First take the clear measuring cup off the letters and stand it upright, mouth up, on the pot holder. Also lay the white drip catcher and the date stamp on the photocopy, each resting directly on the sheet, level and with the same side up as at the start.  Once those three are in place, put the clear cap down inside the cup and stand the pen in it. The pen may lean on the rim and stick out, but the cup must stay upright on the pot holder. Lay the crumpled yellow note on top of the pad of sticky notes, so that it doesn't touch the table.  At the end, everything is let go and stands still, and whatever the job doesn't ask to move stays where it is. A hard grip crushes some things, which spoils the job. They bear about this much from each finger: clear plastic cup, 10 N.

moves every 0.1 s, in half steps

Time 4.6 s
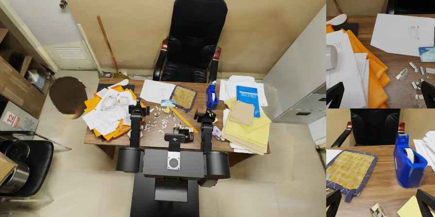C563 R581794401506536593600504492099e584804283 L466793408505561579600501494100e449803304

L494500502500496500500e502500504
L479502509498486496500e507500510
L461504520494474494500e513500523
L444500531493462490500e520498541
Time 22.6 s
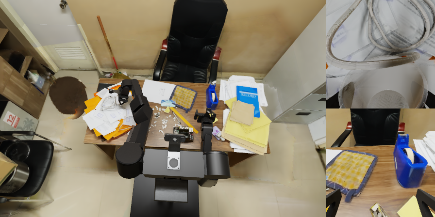C563 R581794401506536593600504492099e584804283 L427801424460590481483513598073e472765370

L557444523498510526500e575466514
L562468526507518522500
L527484516518526541500
L511506513529532544500
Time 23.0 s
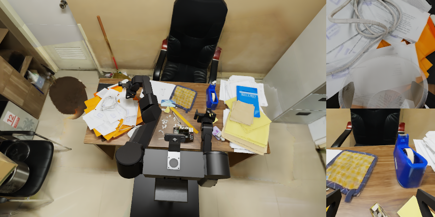C563 R581794401506536593600504492099e584804283 L438793432442581498497500600073e483764368

L494506504529534556500
L507500514533538550500
L517488519533540548500
Re500500500 L514496501518522527500e485550451
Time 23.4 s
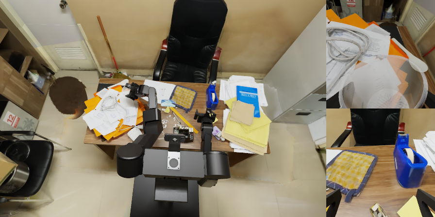C563 R581794401506536593600504492099e584804283 L440792436422554531526483595073e483781354

L522508499515524523500e475548449
L539494516520544535500
L560508498514552537500
L592520491504556532500
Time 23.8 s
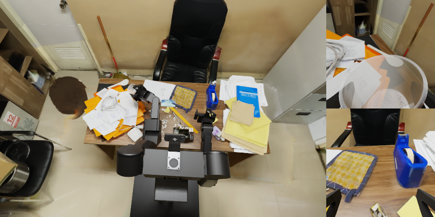C563 R581794401506536593600504492099e584804283 L452791440428532562559482579073e480790343

L612512493498560526500e442544439
L624502493494562526500e430530460
L624498495490566529500
L632512492489562521500
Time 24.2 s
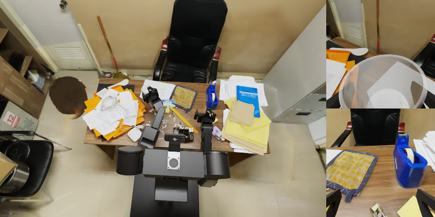C563 R581794401506536593600504492099e584804283 L476791441454528584587497549073e471796335

L640518496493564518500
L636532502497566514500e456498507
L626544505499564514500e451490519
L621548513505564516500
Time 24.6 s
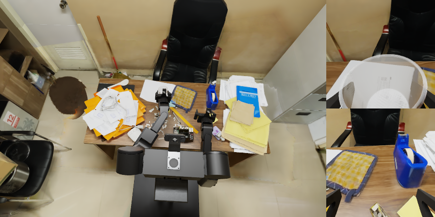C563 R581794401506536593600504492099e584804283 L511795443503525597600507495073e465794337

L624554523504566508500
L618556531506564508500
L608562536507560510500
L590584529503546510500
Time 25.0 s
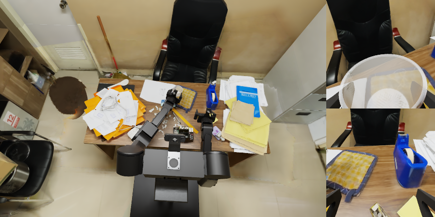C563 R581794401506536593600504492099e584804283 L538802448548516586586513450073e465788348

L576598524498532508500
L559612509492518504500
L536612504492506502500
L506594502492500504500
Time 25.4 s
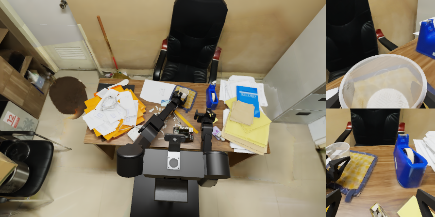C563 R581794401506536593600504492099e584804283 L551814450559512580579513440073e475780357

L490578501488496509500
L488542499494498504500
L490520501
L496506500
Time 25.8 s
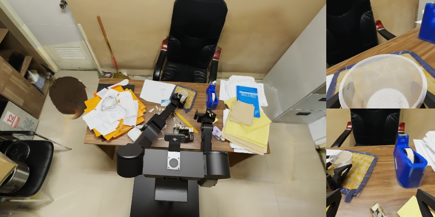C563 R581794401506536593600504492099e584804283 L549824450558518580579513440073e479777359

hold
hold
hold
hold
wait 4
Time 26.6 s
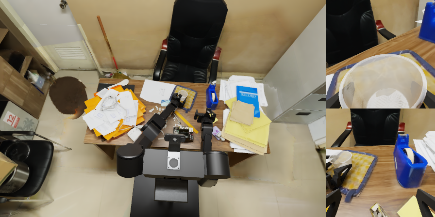C563 R581794401506536593600504492099e584804283 L549824450558518580579513440073e479777359

L500500500500500500528
L500500500500500500528
L500500500500500500517
hold
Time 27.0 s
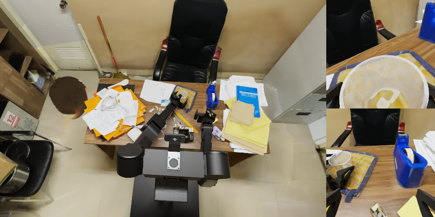C563 R581794401506536593600504492099e584804283 L549824450558518580579513440099e479777359

hold
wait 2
L496488496
L493476490
L483438475502500498500
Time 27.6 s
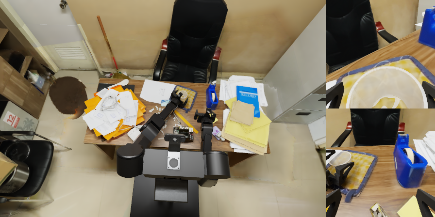C563 R581794401506536593600504492099e584804283 L550820451558518579578514439100e477777359

L471434454498498498500
R505500488496500500500 L452420431498488496500
R513500477492500500500 L443410421492480498500
R529496446484500501500 L430422400488472499500
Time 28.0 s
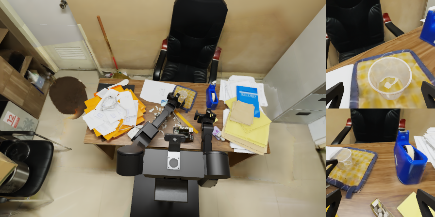C563 R581794400505539592600504493099e584804283 L541810441549529582583512446100e463789346

R547500419476498499500 L414440393484464503500
R562500394472498496494 L411458387480462501500
R565502384468498496494 L413460391480460501500
R567510380468498496487 L409466391480458501500e479528423
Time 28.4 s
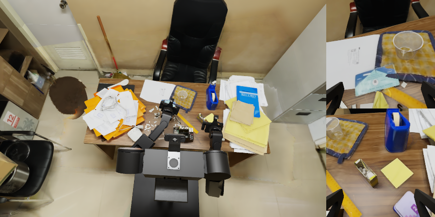C563 R593798377503563578600504493091e595798267 L520802418517548586596511475100e457799327

R567516382468500494490 L409476391480460499500e482524425
R563530386468500496481 L413492387482462499500
R558534392470498498486 L415504383482458495500
R551536409472498496480 L417514381481456491500
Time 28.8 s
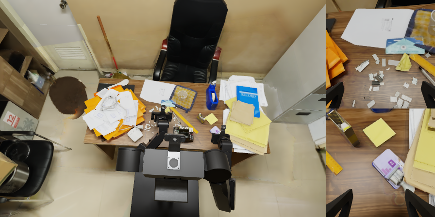C563 R604806355503579561600502493065e605788250 L501801397490560579599511504100e456803311

R542530427476498495487 L419516383485454487500
R525522454484498499493 L419524383485454487500
R522516469490500499500 L419532381485452487500
R511512483 L417532383487450487500e534496364
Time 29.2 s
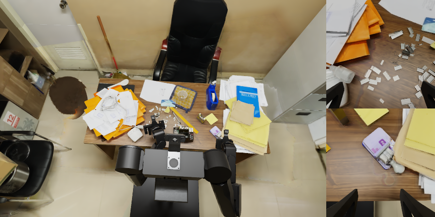C563 R608809348503584554600500494055e608783244 L487805378472567569594506532100e459805292

R509508489e518484493 L419536381487452485500e536488364
R506506496e520486497 L419534387489452487500
R504508494 L422530398491458490500
R500508494 L436534438494470494500
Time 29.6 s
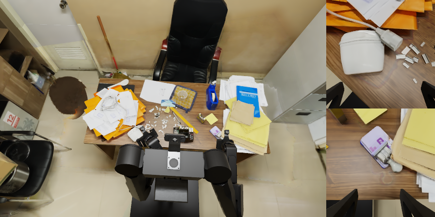C563 R609809347504584554600499494055e610781243 L472813357460575552579499562100e464803271

R500508494 L446542467494480496500
R500506496 L457534490496490502500
L466530500496498506500
L482518499
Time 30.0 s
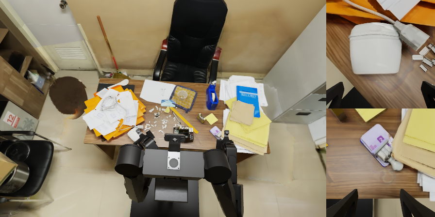C563 R609809346503585553600500494055e610781243 L467819356459577549575499566100e460802269

Re510492499 L486506497
Re510494499 L490500499
L490500497
L492500498
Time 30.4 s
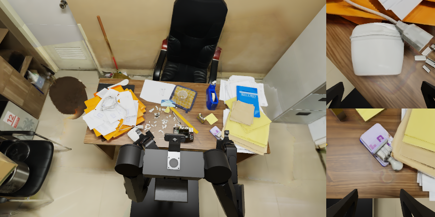C563 R609810346503585553600499495055e612780243 L466819355458577548575500566100e459802269

L494500498
L496500498
hold
hold
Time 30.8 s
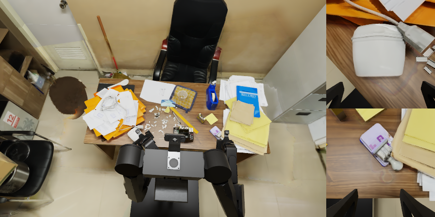C563 R609810346503585553600499494055e612780243 L465819355457577548575500566100e459802269

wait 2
R500500502e500500502
R498504508502506502500e500502504
R497508516506512504500e501506510
R495512524508516506500e501510516
R500516530508520506500e499516524
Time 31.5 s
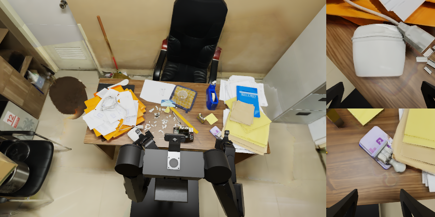C563 R609811348504583555599504486055e612780244 L465819355457577548575500566100e459802269

R500516538512524503500e500520530
R500518538512528503500e500520532
R496522532512528503500e498520534
R498522530512530499500e496522536
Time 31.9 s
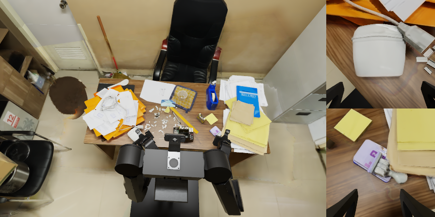C563 R610815355516578561593509463055e612784250 L465819355457577548575500566100e459802269

R497524524510530497500e494524536
R495520522512530497500e492524539
R499518516512530493500e492522539
R499514512510528491500e492520537
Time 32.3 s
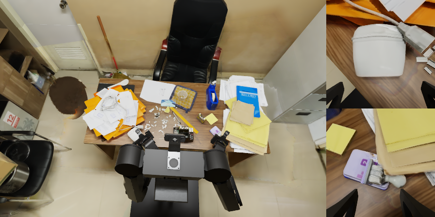C563 R611819357532573561583510445055e612787255 L465819355457577548575500566100e459802269

R496512508508524492500e492520537
R498506506507522490500e492518533
R498504502507520490500e494514528
R496502502508514492500e493512524
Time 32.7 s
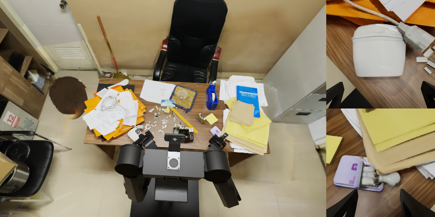C563 R612821356549566557571507430055e611789261 L465819355457577548575500566100e459802269

R494500502504510494500e493510518
R496498504502506496500e495508514
R497496512e495506510
R498496508
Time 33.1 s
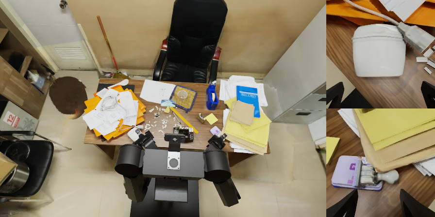C563 R612821355552565556569506428055e611790263 L465819355457577548575500566100e459802269

R500496508
R498496508
R498496508
R500494508
R502496504
hold
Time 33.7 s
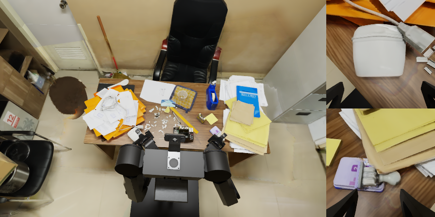C563 R611821356552564556569506428055e611791264 L465819355457577548575500566100e459802269

hold
hold
R502504502500502500520
R504508506500504500520
R509518514502504502534 L492512504
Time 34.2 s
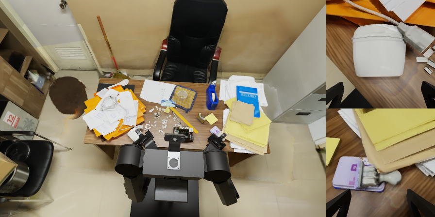C563 R612822357553564556568507427079e610791264 L465820356457576548575500566100e458802269

R517522517502504502524 L483524511
R521534515498504502513 L473546522
R523536521 L466556534500498500500
R521532517 L470542534
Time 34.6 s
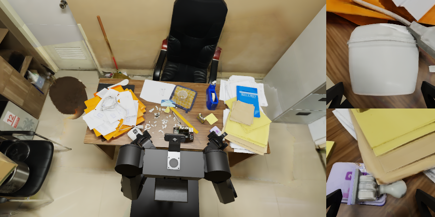C563 R615827360554564555567507426097e608793266 L459828359458577548574499567100e451802272

R519524511 L481528523
R510514505 L497516512
R504506502 L500506508
R498502502 L500502508
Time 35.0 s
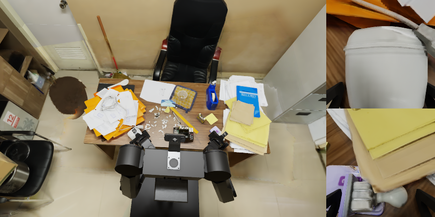C563 R617830361554564555567506426097e608793267 L458831361457577548574500567100e450802274

L500502508
L500502508
L502500508
L502500506
hold
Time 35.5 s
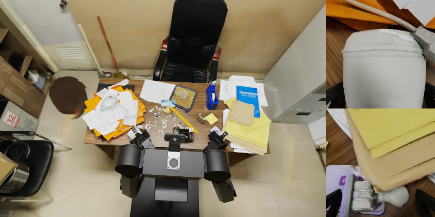C563 R617830361554564555567507426097e608793267 L458831361457576548574500567100e449802275

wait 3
R500500500500500500494 L502500500500500500494
R500502500500500500494 L502500500500500500494
R500500500500500500488 L502500500500500500488
R500500500500500500488 L500500500500500500488
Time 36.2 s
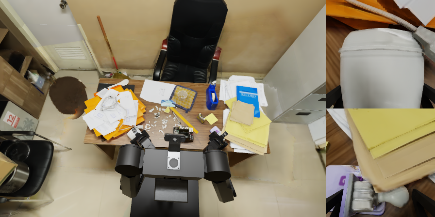C563 R617830362554564554567507426084e608793267 L458831362457577548574500567088e449802275

R502500500500500500488 L500500500500500500488
R502500500500500500488 L500500500500500500488
R500500500500500500488 L500500500500500500494
R500500500500500500488 L500500500500500500494
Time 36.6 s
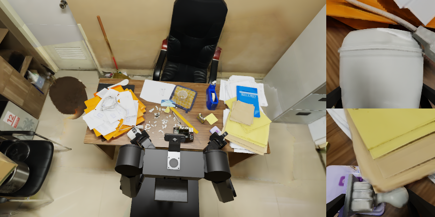C563 R617830362554564554567507426070e608793267 L458831362457577548574500567086e449802275

R500500500500500500488 L500500500500500500494
R500500500500500500494 L500500500500500500504
R500500500500500500494
R489496491500500500494 L495498484
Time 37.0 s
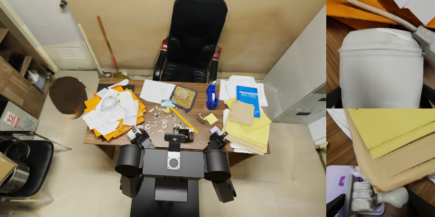C563 R617830362554564554567507426070e608793266 L458831362457576548574500567087e449802275

R479494481500500500504 L490498471
R467482476 L487490455
R460474468 L483482441
R471436484 L487442457
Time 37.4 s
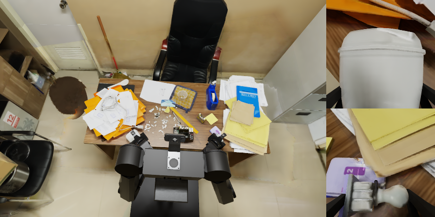C563 R613827357554565553565506425070e608793266 L456828355456577547574501567087e448800270

R484404497 L495406478
R480382533508488498500 L500384498506502496500
R471376558510482495500e538494570 L500376500506502496500e565508488
R435406584508470498500e498514576 L512394529506514496500e557514515
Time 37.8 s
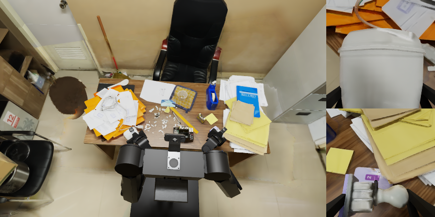C563 R608808363551565556571504430070e615791277 L456808354458578547578504563087e451801270

R413440591506466502500 L519418557508520494500
R400456604506462500500 L524444605510540499500
R404466606506462498500 L532464628508554500500e450510609
R404480604502462498500 L532476634506558506500e447500613
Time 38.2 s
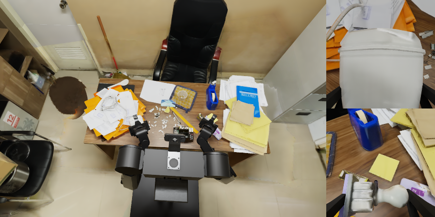C563 R591800381536563569586506449070e612794293 L463799372476577559593500538087e449803284

R402488602498462498500 L532490632502554502500
R402488604500464496500 L520496637502550508500
R400492602502464498500 L516502641502542508500
R398502598500466498500 L522520637498534504500
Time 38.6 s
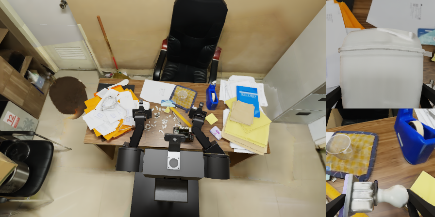C563 R570797402516563576597506475070e606793313 L471797400501576565600498500087e438800309

R401506596498470496500 L516530637496528504500
R398512598498470496500 L508544636494520504500
R398516598500472496500 L500550638496512506500
R399528592498474496500 L504562632492508502500
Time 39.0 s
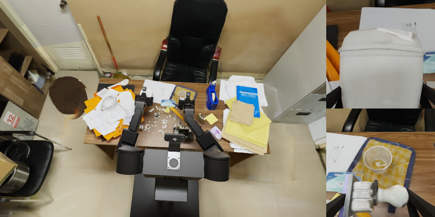C563 R546798425497562578600504501070e595789332 L474802432511574566599500483087e437791333

R397534590496474496500 L503568628492506502500
R397536588496476496500 L508590608492504500500
R399536590496478496500 L509610586490502501500
R403550586496478494500 L507624546488502501500
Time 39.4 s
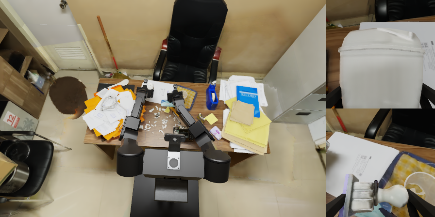C563 R523802443482562577598503520070e581782347 L475816455513573567598501480087e442783348

R413562583496480494500 L503620520488500503500
R449596559492488494500 L502588502490500503500
R480622539492496492500 L504560494492500502500
R507632518492502494500 L506522498
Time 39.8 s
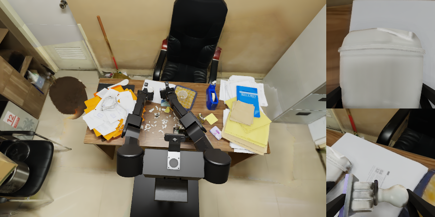C563 R511817456475561575595502530070e567773358 L474830456512576563598500481087e445781352

R516628503490504495500 L508506500
R514584501492502496500 L510502499
R512550501494504496500 L510502499
R508518504 L510502499
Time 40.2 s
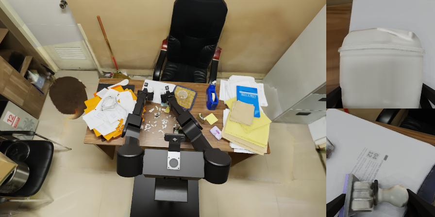C563 R513831456477564574596501529070e561770360 L474831457512576563598500481087e446781353

R500508498 L510502499
L508502498
L504502498
hold
hold
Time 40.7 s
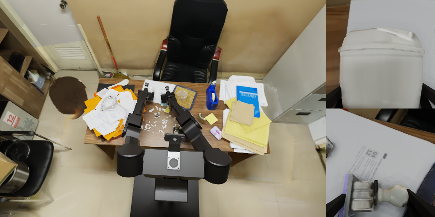C563 R513832456478564573596501529070e560769360 L475831457512576563598500480087e446781353

R498500498500500500514 L502502498500500500515
R498500500500500500514 L502502498500500500515
R498500500500498500510 L502502498500502498510
hold
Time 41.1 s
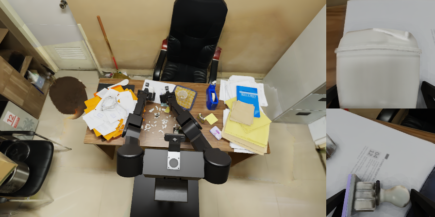C563 R513832456477564573596501529083e560769360 L476831457513576563598500479100e446781353

L494502498
L492502498
L494500500
R504488498 L496488494
R504474494 L493476488
R503434486 L494444470502502500500
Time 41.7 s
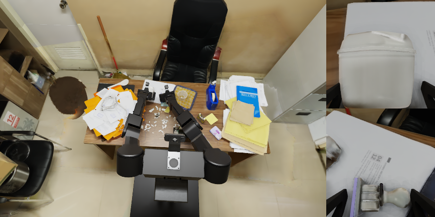C563 R512827455477566572596502529083e563771359 L476827455513577562598501478100e445782351

R514420471502498500500 L491428450
R521410445494492496494 L506424424502516502494
R520402429488488493494 L523426407502530502494
R527408408479484489488e589508479 L534438390500540504488
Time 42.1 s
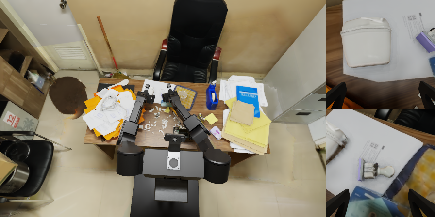C563 R517816446479574563595501531077e575777354 L477816442518580558595501469094e438787342

R535426388469482486488e589496485 L539450378498546506488
R543452379465480482488 L543460371498548508488
R545468377463480482488 L542466369498548508488
R539496382463480484488 L542474367496550508488
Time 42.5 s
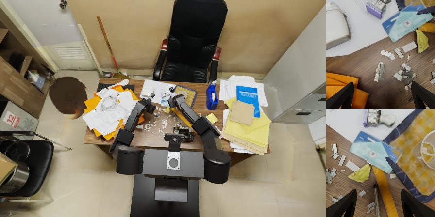C563 R528806420486594533591499542055e591775352 L486808413532584544577504436071e427788329

R539516387467482486488 L540480365495550510488
R529544414475488487488e554478497 L538490364495550510488
R523558447485490489488e538482500 L538498364494552508490e439470478
R513542475494494494488 L534510360492552508489e435460488
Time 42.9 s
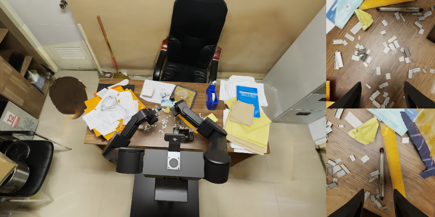C563 R532814404491598515587500550036e599772351 L494807387540588526549504413052e418786324

R510530493500500498492 L526516360493554512493
R514522497e515480511 L534518368490550509491
R514518495e517470517 L537522376490546507494e478480503
R518506501500498492500 L533536410494532504500e485482513
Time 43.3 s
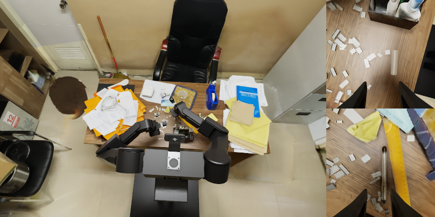C563 R532818403491599514587501550030e600770352 L500811365541591509521501402041e412782323

R512498505 L523548445498522506500
R510504497 L519536485500508502500
R510506495e515470517 L516530497
R508506496e515470517 L508520500e501494514
